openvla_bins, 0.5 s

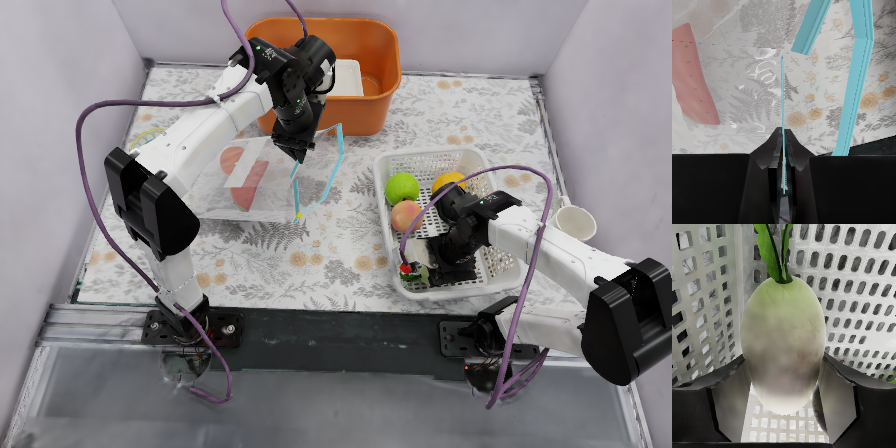R 239 97 869, -21 50 84, -23 -86 46, 50. L -68 -134 786, 12 18 98, 94 29 -17, 1. Camera 853, 2 -46 -89

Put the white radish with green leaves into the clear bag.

129 106 90 126 127 136 25 128 128 128 128 128 128 0
